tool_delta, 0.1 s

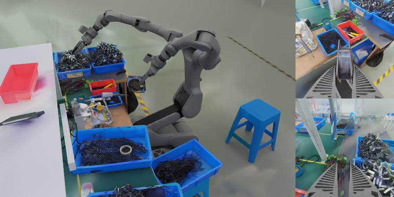R -573 851 1881, -67 64 -38, -50 0 87, 34. L -44 944 1600, -57 80 15, 25 0 97, 51. Camera 1111, 0 56 83, 100 0 0

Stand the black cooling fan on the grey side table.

R500500500500500500499 L513511506499500501459
